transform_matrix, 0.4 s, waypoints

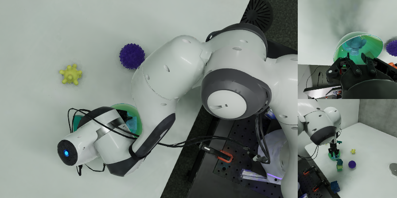R 457 112 60, -30 -32 -90, 39 -90 19, 52. Camera 415 59 1363, 1 -4 -100, -92 -40 0
matrix: 0.873 0.385 -0.300 0.457 0.290 -0.903 -0.315 0.112 -0.393 0.188 -0.900 0.060; gripper: 0.052

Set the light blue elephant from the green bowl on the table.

matrix: 0.877 0.389 -0.280 0.451 0.295 -0.899 -0.324 0.103 -0.378 0.202 -0.904 0.032
